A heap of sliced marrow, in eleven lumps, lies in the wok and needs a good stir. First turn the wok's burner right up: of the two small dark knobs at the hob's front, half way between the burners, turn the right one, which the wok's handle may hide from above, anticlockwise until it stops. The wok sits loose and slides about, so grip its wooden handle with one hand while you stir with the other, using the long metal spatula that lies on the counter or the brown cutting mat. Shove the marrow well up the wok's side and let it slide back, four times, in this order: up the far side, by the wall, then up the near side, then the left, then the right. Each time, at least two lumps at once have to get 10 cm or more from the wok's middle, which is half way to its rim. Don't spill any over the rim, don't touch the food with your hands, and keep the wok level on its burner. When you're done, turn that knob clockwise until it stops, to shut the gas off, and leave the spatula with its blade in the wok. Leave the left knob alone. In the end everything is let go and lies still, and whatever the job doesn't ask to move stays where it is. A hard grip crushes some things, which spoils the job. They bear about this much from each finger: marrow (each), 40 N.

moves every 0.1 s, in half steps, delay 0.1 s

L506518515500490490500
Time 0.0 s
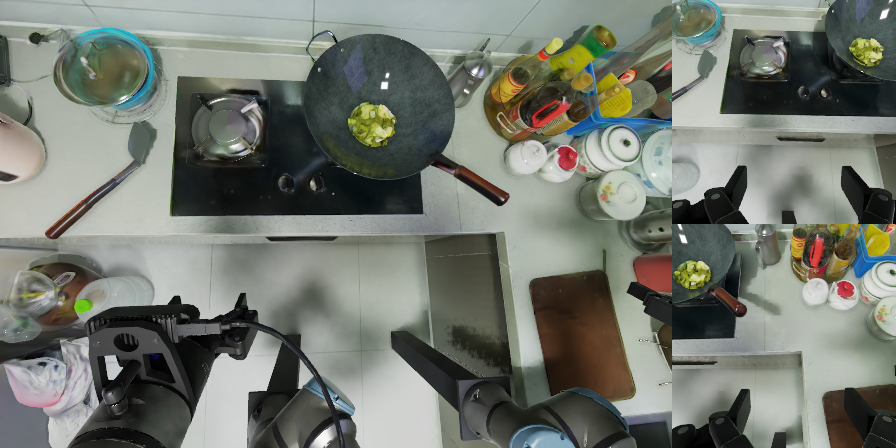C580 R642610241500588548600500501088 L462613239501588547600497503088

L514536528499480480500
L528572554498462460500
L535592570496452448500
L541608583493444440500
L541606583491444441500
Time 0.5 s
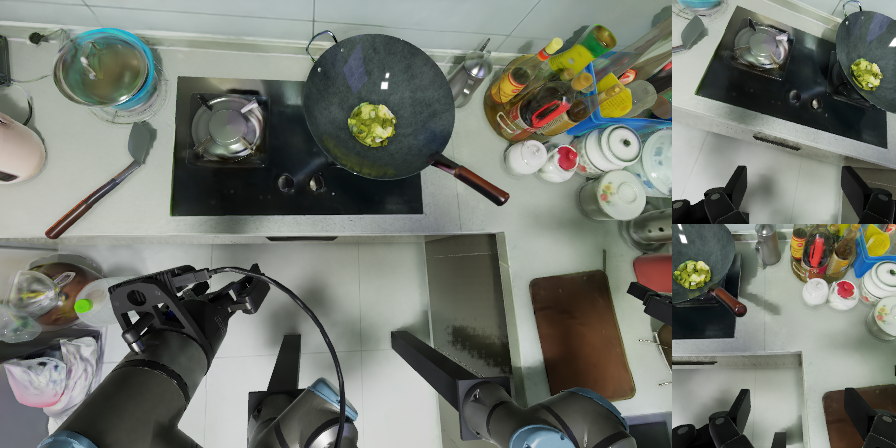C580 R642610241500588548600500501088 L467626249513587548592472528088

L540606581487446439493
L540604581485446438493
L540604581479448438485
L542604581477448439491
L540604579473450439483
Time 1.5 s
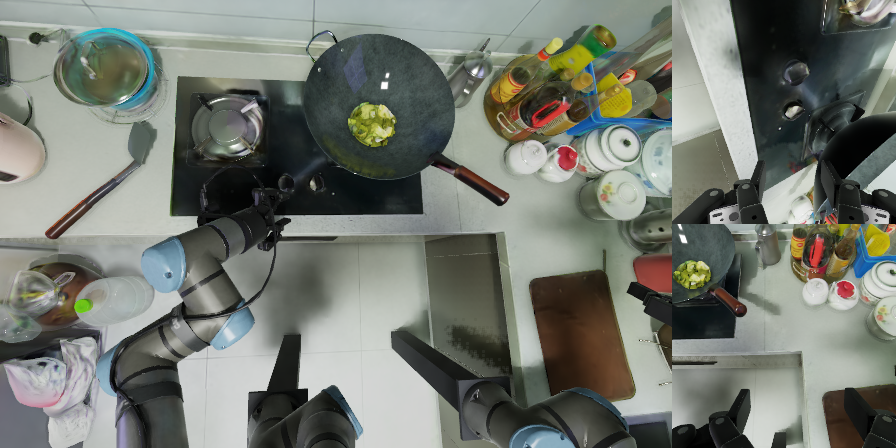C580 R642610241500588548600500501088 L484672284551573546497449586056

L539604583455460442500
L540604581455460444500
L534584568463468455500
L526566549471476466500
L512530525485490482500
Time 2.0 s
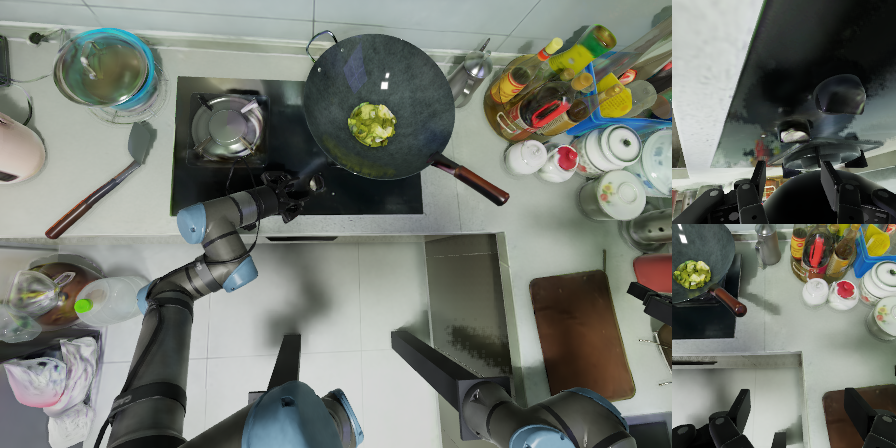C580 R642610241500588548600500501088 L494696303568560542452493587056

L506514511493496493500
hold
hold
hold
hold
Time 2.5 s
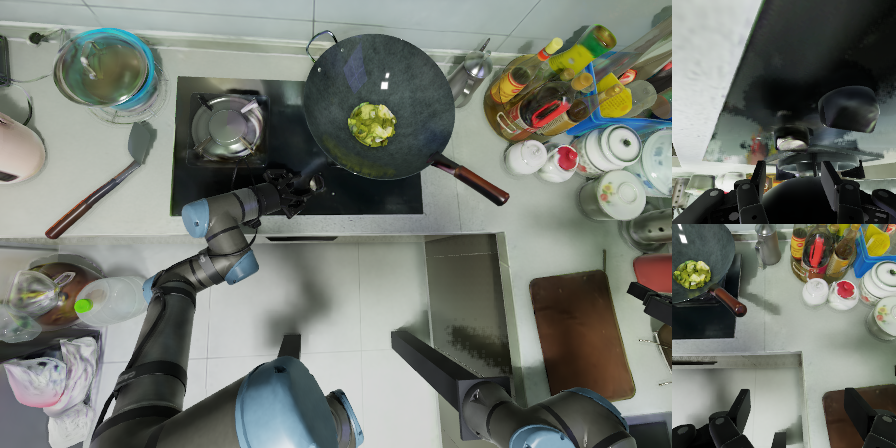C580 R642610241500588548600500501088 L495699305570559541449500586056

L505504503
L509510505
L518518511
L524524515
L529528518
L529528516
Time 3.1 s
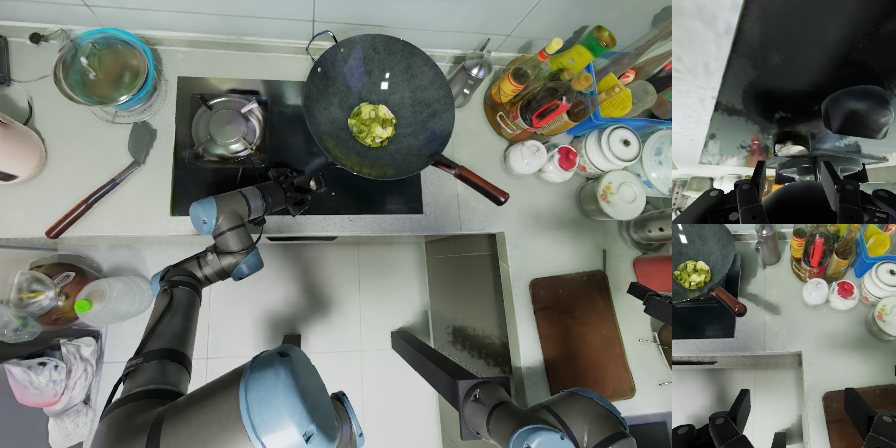C580 R642610241500588548600500501088 L498702308570559541449500586056

L524526515
L522522513
L513514508
L509510507
L504504501
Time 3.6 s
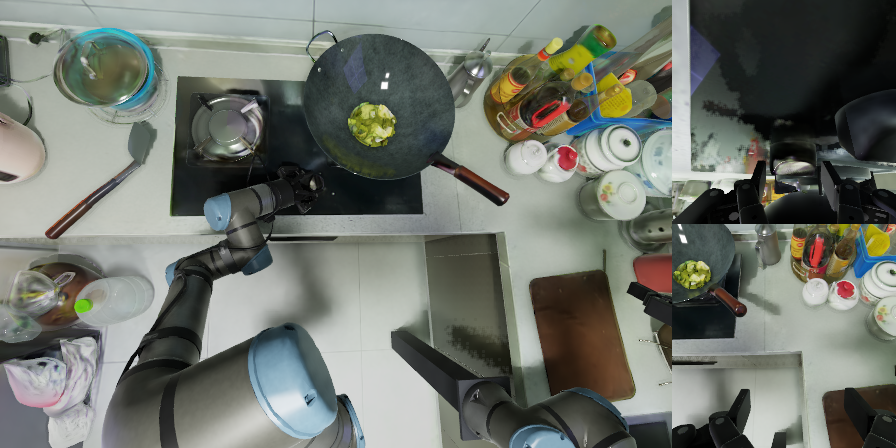C580 R642610241500588548600500501088 L503707310570559541449500586056

L502504502
hold
hold
L500500500500498500493
L502500500500496500493
L502502500500490500487
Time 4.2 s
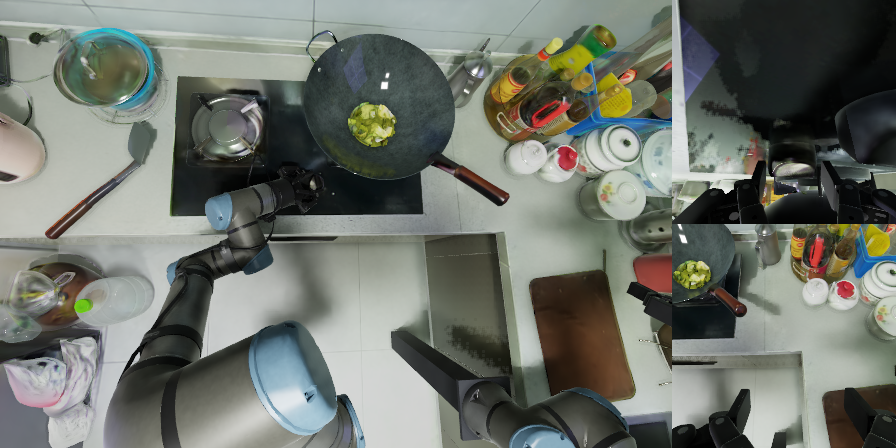C580 R642610241500588548600500501088 L503707311569559542448500586052

L500502502500486500493
L499502504500474500494
L499500504500468500500
L499500504500452500500
L497500505500442500500
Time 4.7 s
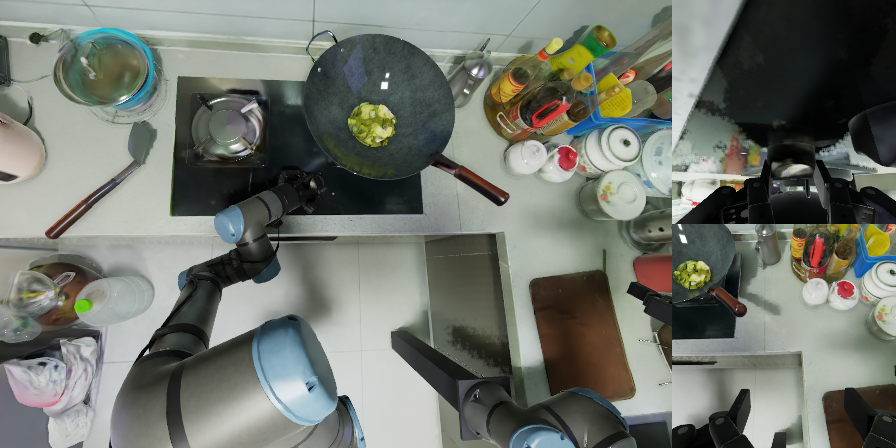C580 R642610241500588548600500501088 L503708311562559551437500577043

L497500507500434500500
L495500507500436500500
L493500505500436500500
L492500503500436498500
L492500503500448500500
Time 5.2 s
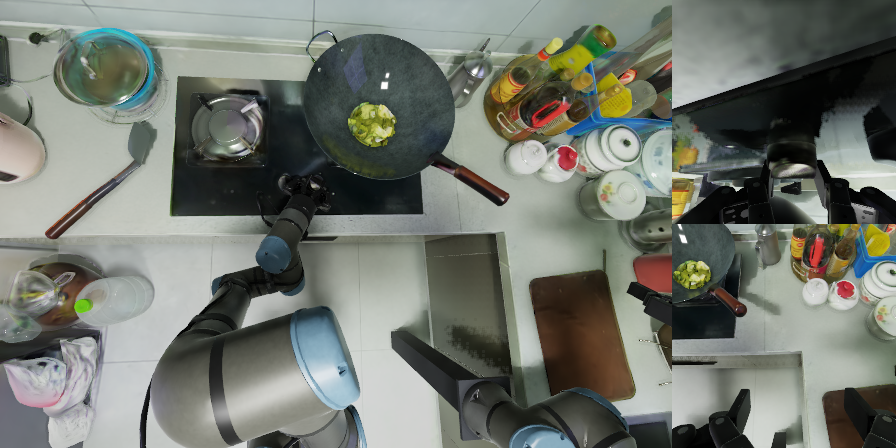C580 R642610241500588548600500501088 L503708313528559576406500535043

L494498503500460500500
L496498503500480500500
L498498500502490500500
hold
hold
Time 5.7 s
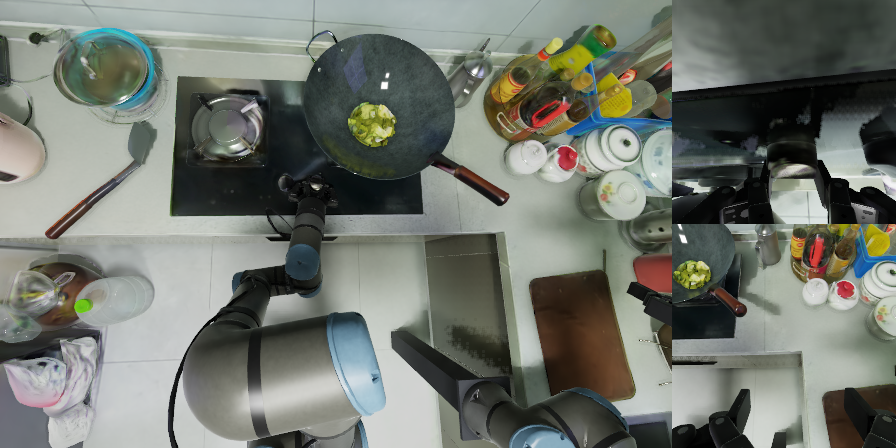C580 R642610241500588548600500501088 L503708313510559580401500513043

hold
hold
L496500501500492498500
L494500501500484500500
L492500503500464500500
L490500503500448500500
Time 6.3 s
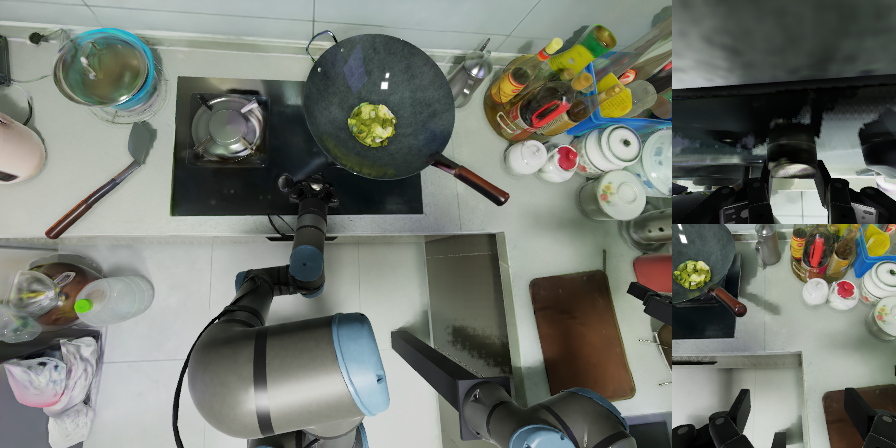C580 R642610241500588548600500501088 L502708313505559581400500506043

L488500504500438500500
L488500502500438500500
L488500500500438500500
L488500498500438500500
L490500498500446502500
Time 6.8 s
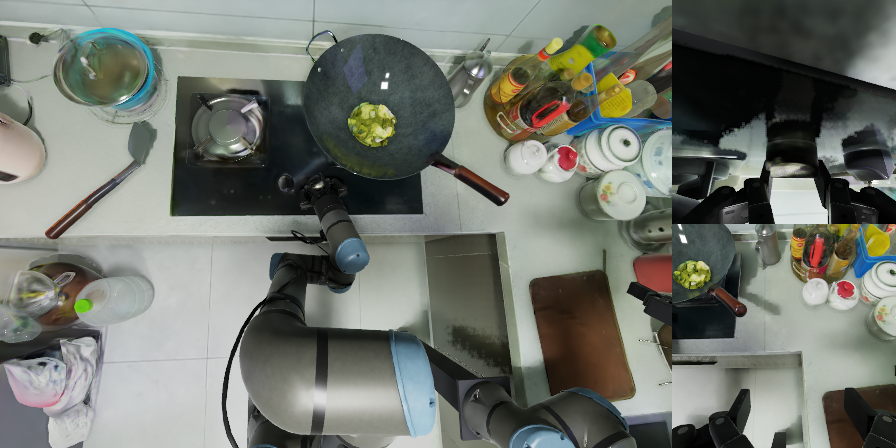C580 R642610241500588548600500501088 L501708314468559574408500460043

L490500498500454502500
L494500499500468500513
L496500499500478500513
L498500500500490500512
hold
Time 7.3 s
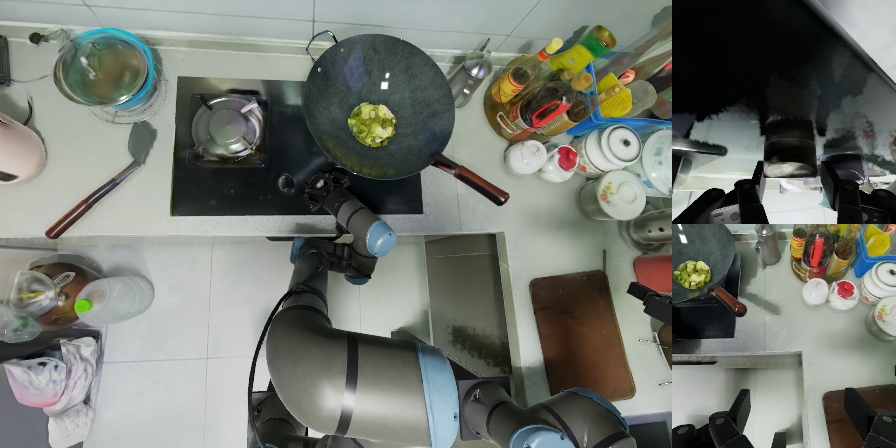C580 R642610241500588548600500501088 L499708313448559562424500435056

hold
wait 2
L502500500500514500500
L504500499500526500500
L504500497500552500500
L508498497500566500500
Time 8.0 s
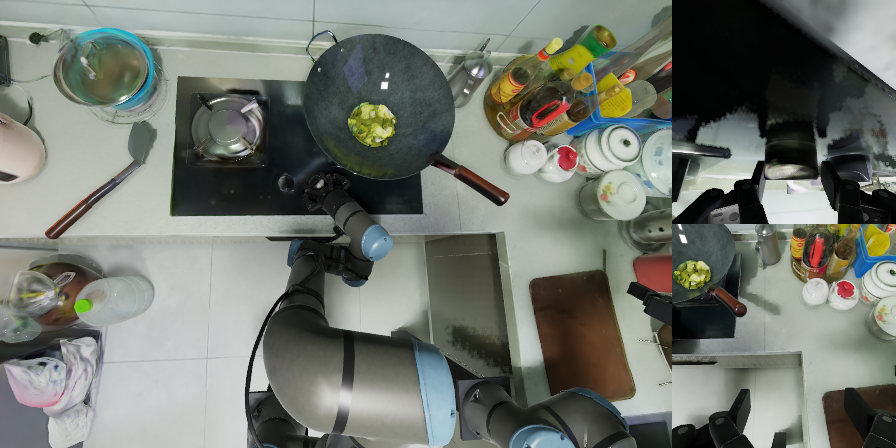C580 R642610241500588548600500501088 L500708313455559567417500444056

L508496497500578500500
L508496497500578500500
L505496495502578500500
L507496495502578500500
L509496495502578500500
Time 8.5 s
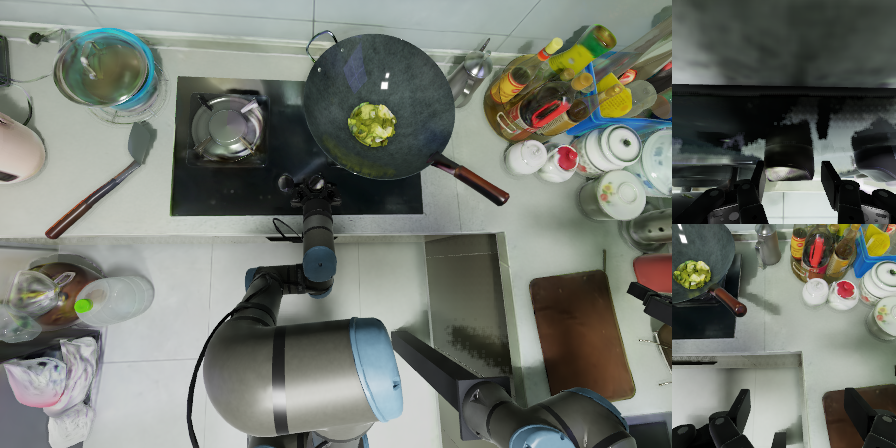C580 R642610241500588548600500501088 L502708312501559581400500501056

L507496493500578502500
L505496493500562502500
L503494495502546500500
L502496500502520500494
L498496500502504500494
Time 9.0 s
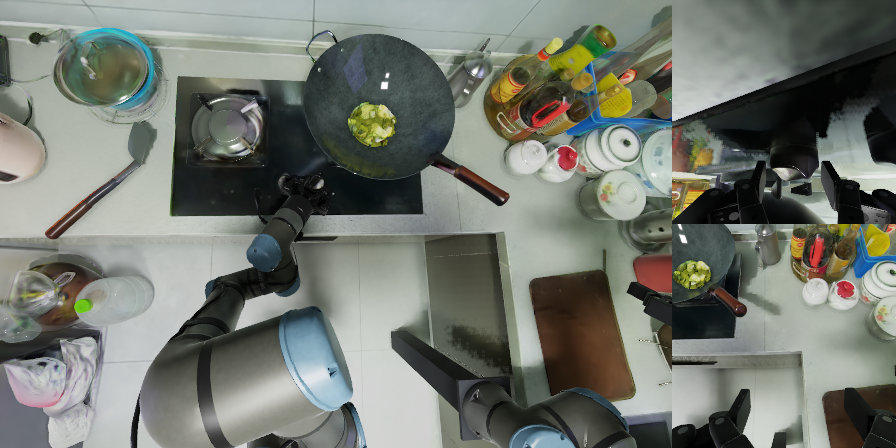C580 R642610241500588548600500501088 L503708311540559570413500549056

L496498503500490502487
L496498503500486500493
L498500502500474500493
L496500503500466500500
L497500505500450500500
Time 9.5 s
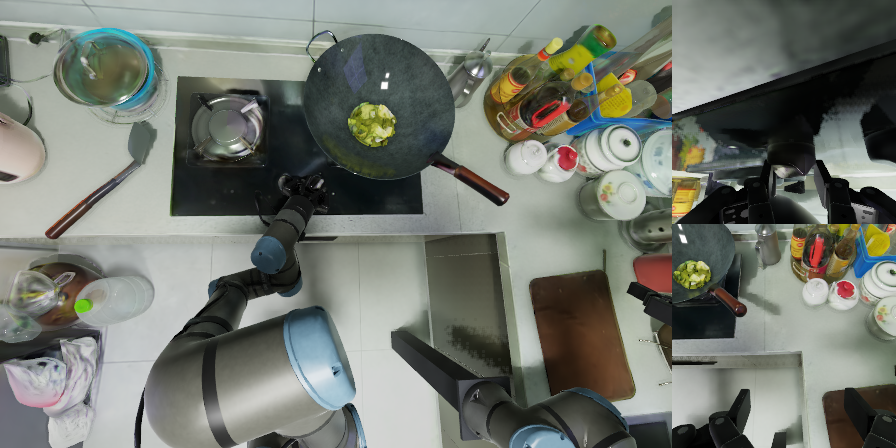C580 R642610241500588548600500501088 L503707312532559574408500539043

L495500505500442500500
L493500505500434500500
L493500505500434500500
L491500505500434500500
L490500503500434500500
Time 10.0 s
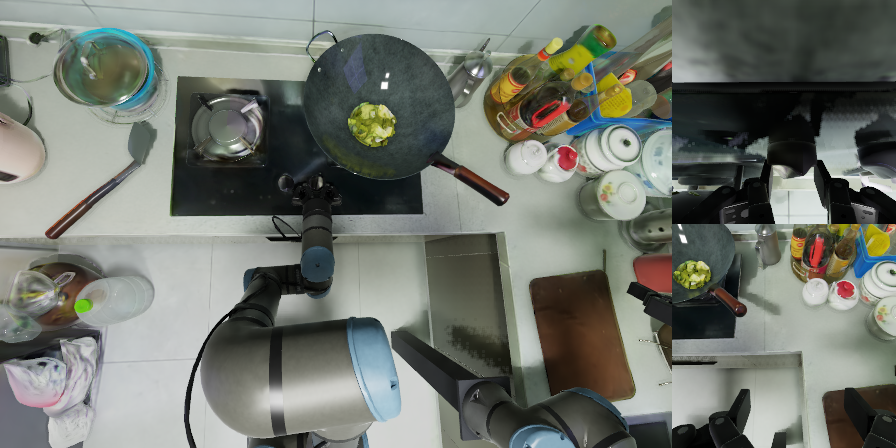C580 R642610241500588548600500501088 L502708313494559581400500493043

L488500502500434500500
L488500502500432500500
L490500500500442500500
L490500500500450502500
L494500499500468500514
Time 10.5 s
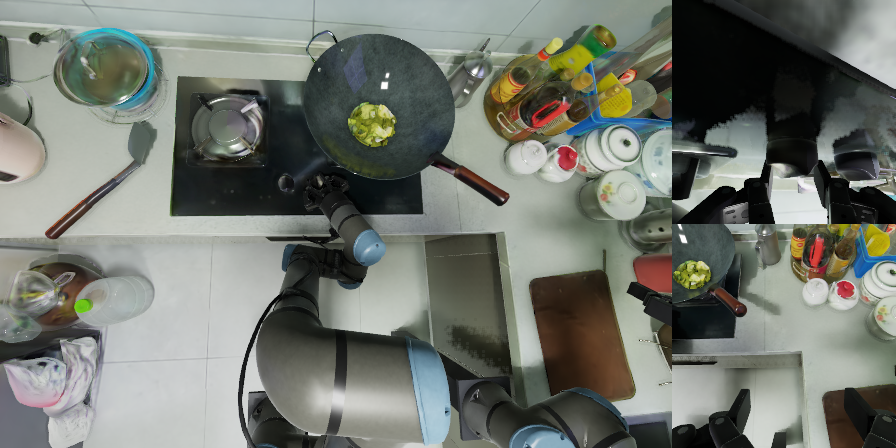C580 R642610241500588548600500501088 L500708313456559568416500446042

L496500501500476500514
L500500500500490500513
hold
hold
hold
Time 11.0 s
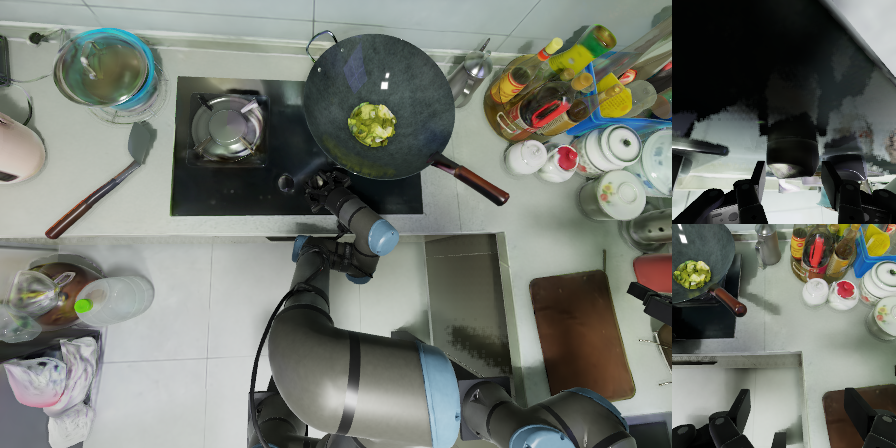C580 R642610241500588548600500501088 L499708313447559561424500435056

hold
R495504507500496500500 L507494493
R492508513502494500500 L512488484
R480520531504486501500 L514478472503498493500
R474528542507480503500 L509470464506496487500
R466536556507474503500 L480462463513492468500
R464538558507474503500 L452456465519490455500
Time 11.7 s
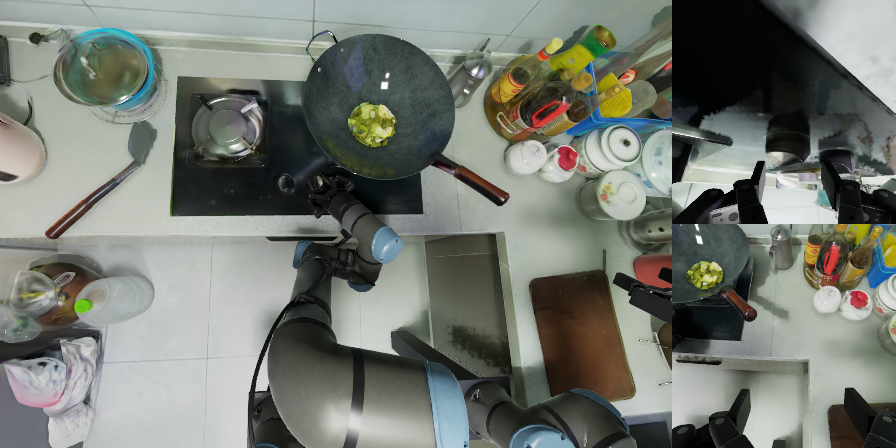C580 R638614247494586550599501511088 L501704308450560562425506434056

R463540560507472503494 L413452471527484437500
R464540560507472505494 L397452471528482429500
R464540560507472503492 L376454472523478424500
R464540560507472503500 L372456471519480424500
R463540560507472503495 L367462473513480427500
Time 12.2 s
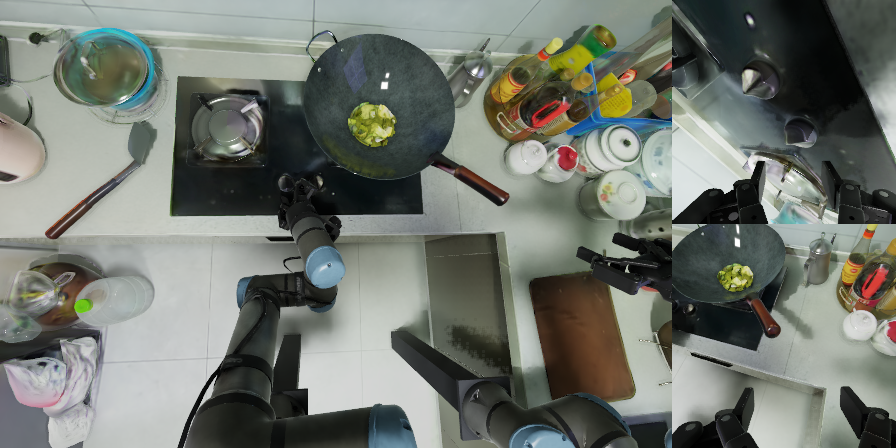C580 R629622261480583552594502533081 L480694302475568569450552431056

R463538560507472505500 L364468472512480429500
R462540558507472503500 L361474474506482434500
R464540558509472503500 L361478474503482437500
R466540556509474503500 L361482476499484441500
R466540554507476503500 L359484477498484446500
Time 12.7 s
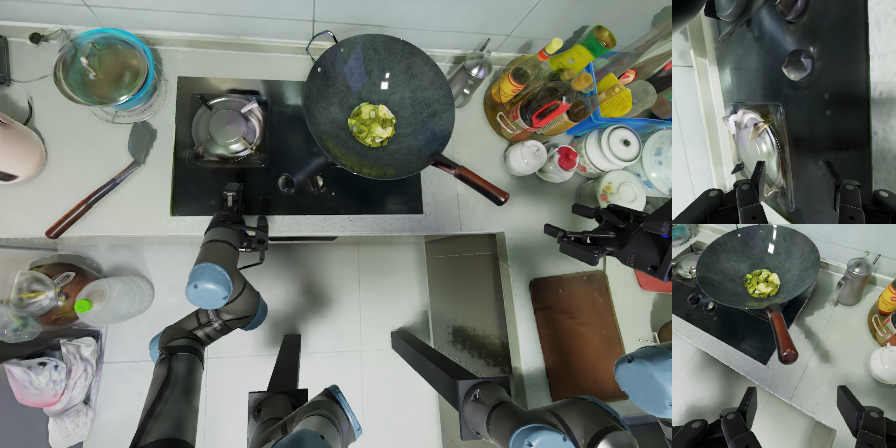C580 R621630273467580551585502552077 L452688296500570572491571430056

R467542547505478503495 L357490479497486450500
R468542545507480503495 L358492481495486452500
R473544538507484503495 L358496481493486455500
R474546532504488501500 L358500481492486457500
R478546526502490502500 L358504481490488459500
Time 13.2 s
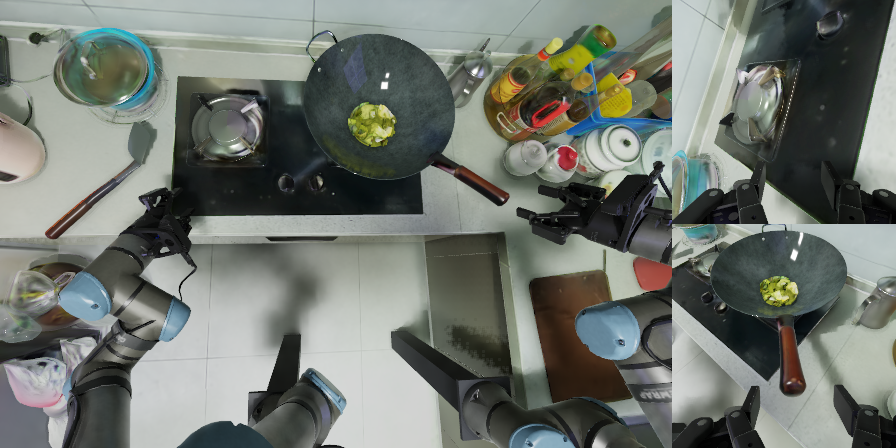C580 R613640284456576548575501566072 L416686291521568570531563429056

R477544524504492501500 L358508483488488461500
R484532517502494500500 L358510483488488463500
R487522510 L358512483488488463500
R495510505 L358514485486488462500
R496506503 L358514485486488462500
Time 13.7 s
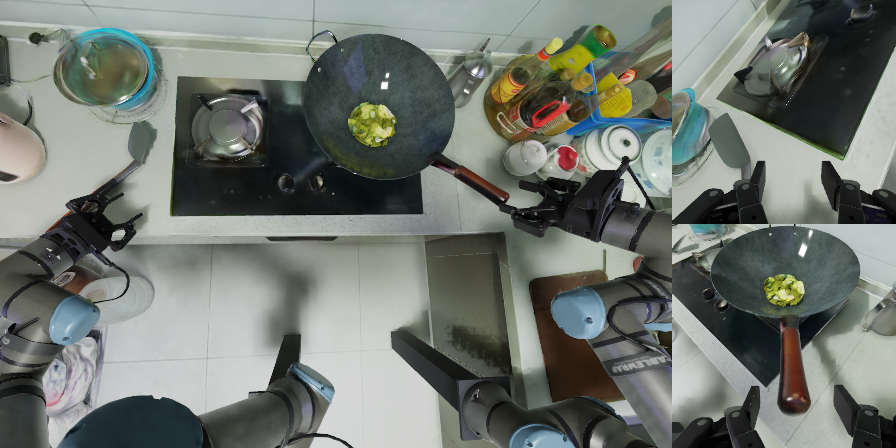C580 R609648289453575547571500570072 L383688287536566567555543428056

L358516485484488462500
L358518485484488464500
L357520487480488463500
L358522487480488463500
L387518489483490468500
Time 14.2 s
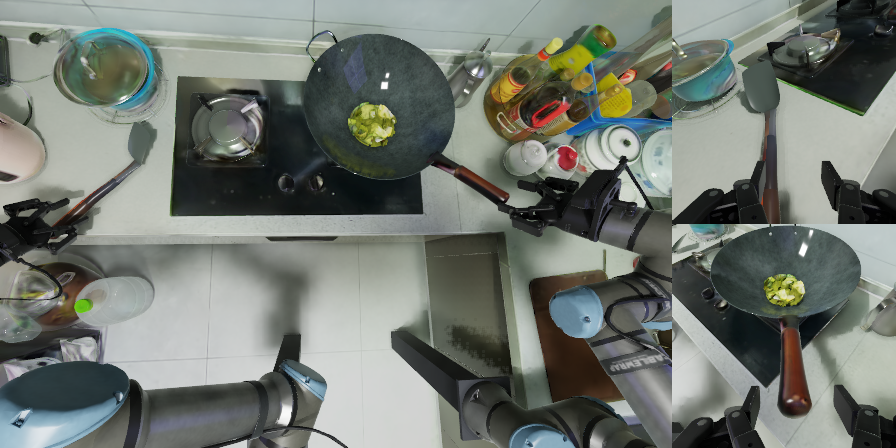C580 R609648289453575547571500570072 L350691284549561562570515430056

L416516490488492475500
L459508494492496489500
L481504497497498494500
hold
hold
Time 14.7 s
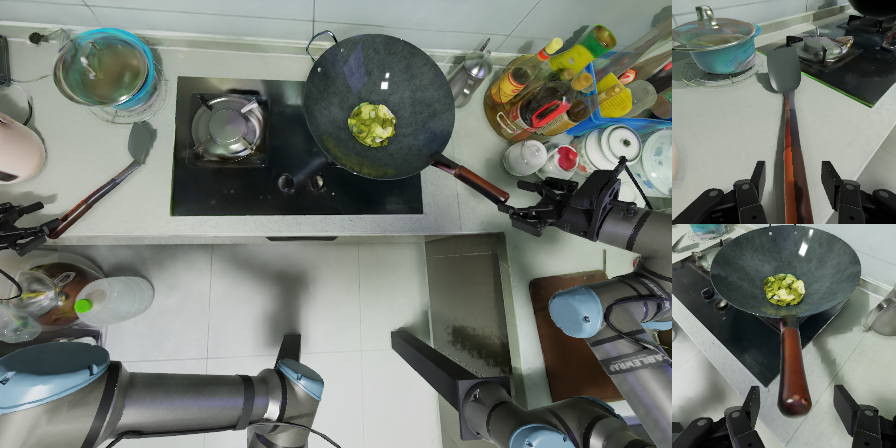C580 R609648289453575547571500570072 L336694283554559560574500433056

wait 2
R498502502 L504510501
R497506505 L507518505
R489514510502500502495 L516534514
R486520514502500502495 L523542519498498500500
R482526515500500500490 L525548520
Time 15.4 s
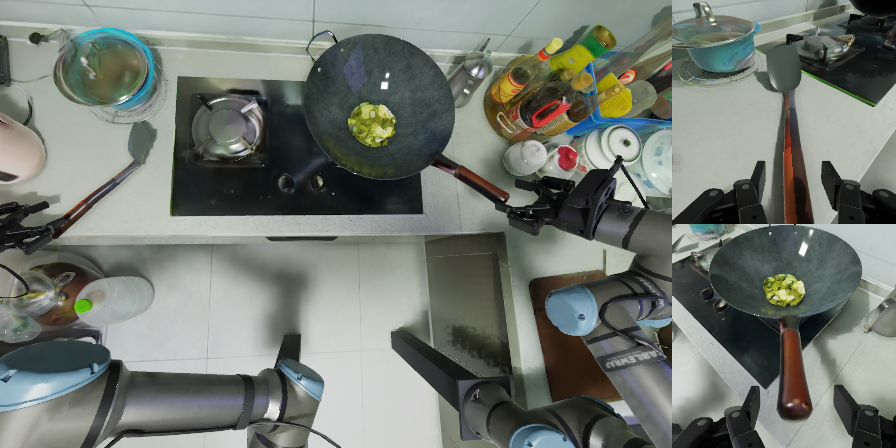C580 R608650290453574548571500570070 L338697284554559560574500433056

R482526517500500500495 L523546521
R480526517500500500491 L521540519
R483526519 L521538517
R484524515500500500493 L517530516
R486520512 L514526514
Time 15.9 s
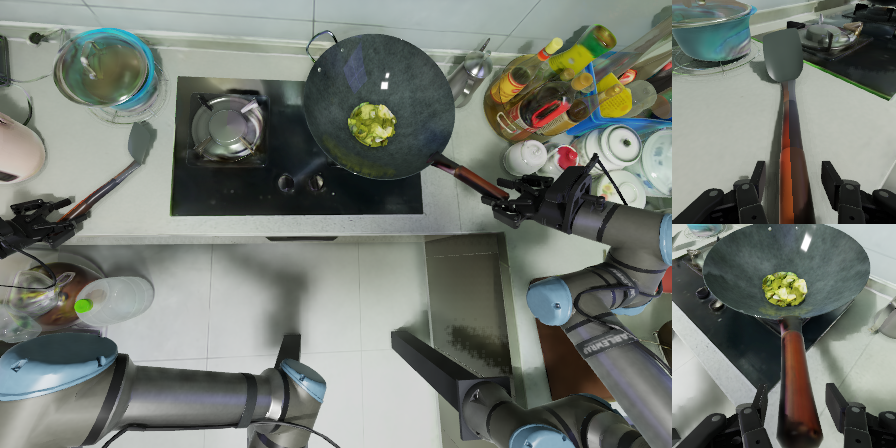C580 R604656293453574548571500570058 L342706288553559560575500434056

R489512508 L512518510
R493510505 L507512507
R499504504500500500460 L505504503
R498502502500500500460 L502502502
R500498502500500500460
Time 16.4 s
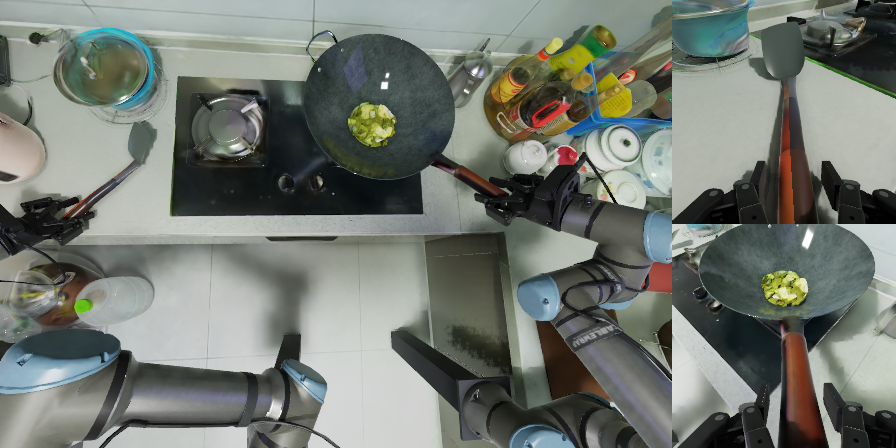C580 R602659295453574548571500570047 L344710290554559560575500434056

R500498500500500500462
R500498500500500500463
R500498500500500500463
R500498500500500500463
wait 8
L500500500500500500460
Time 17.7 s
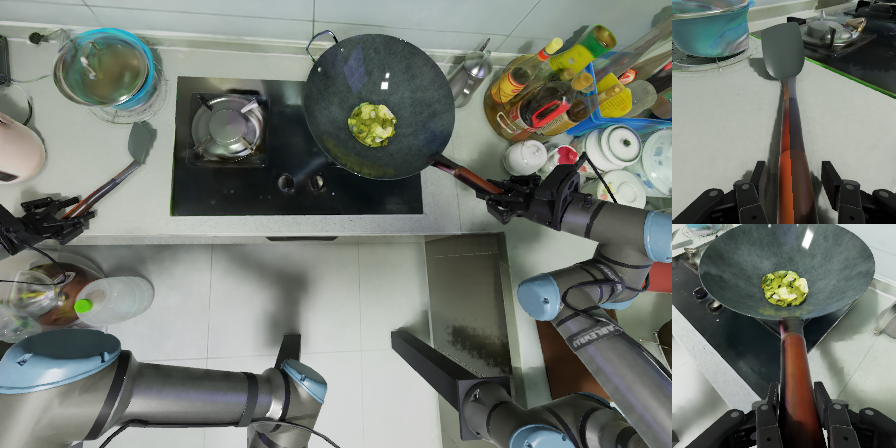C580 R602659295453574548571500570037 L344710290554559560575500434056

L500500500500500500460
L500500500500500500460
L500500500500500500461
L500500500500500500471
L500500500500500500471
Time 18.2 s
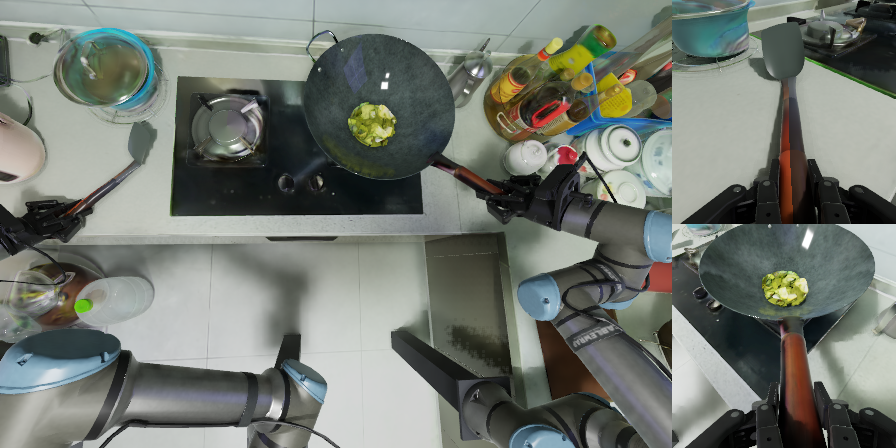C580 R602659295453574548571500570037 L344710290554559560575500434029

L500500500500500500471
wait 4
L500494500
L500486500
L500468500
L500452500
L500432500
L500422502501500504490
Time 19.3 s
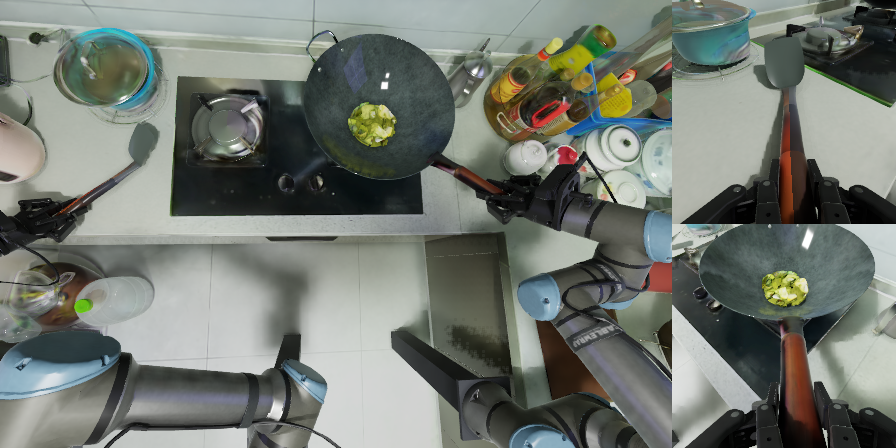C580 R602659295453574548571500570037 L345704290554559560575499434029

L504404501501500508490
L509392503500502512490
L516382502498502514490
L517378504499502518490
L525388504498504529490
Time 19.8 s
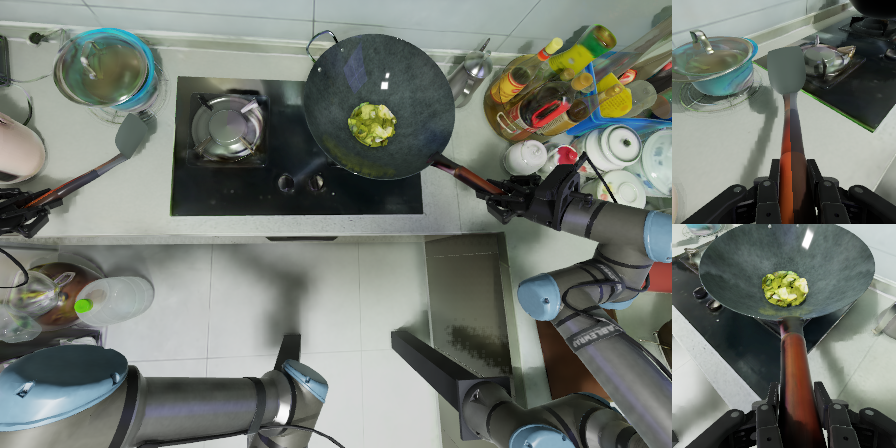C580 R602659295453574548571500570037 L346680291549564559574505433029

L531402505497506537490
L531436505497506535490
L525458504498504529490
L512486502500502516490
L506494501501502506490
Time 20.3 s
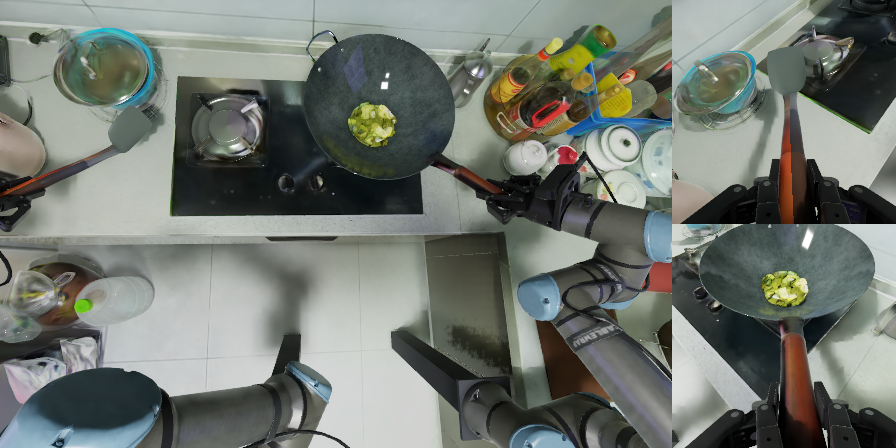C580 R602659295453574548571500570037 L352663292535575557568522430029

hold
hold
hold
hold
L508488501502504514490
L519472503504510526490
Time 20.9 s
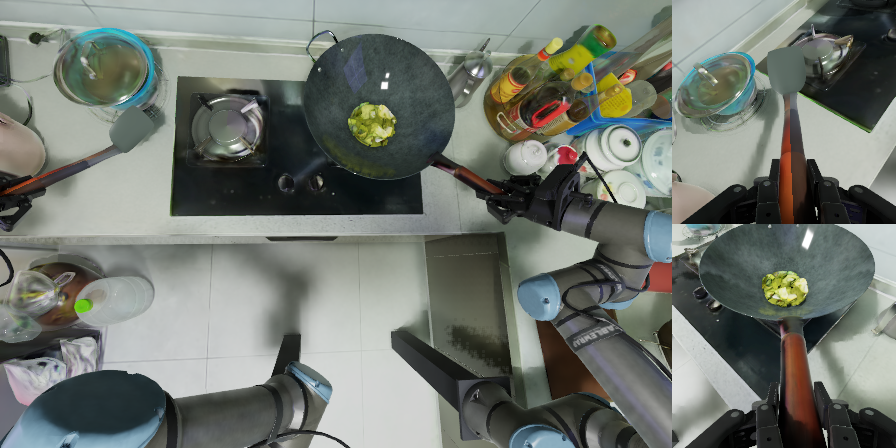C580 R602659295453574548571500570037 L353662292534575557567523430029

L546442507509520547490
L563422513513526559490
L584408518513530563490
L592408519513528559490
L602412519512528553490
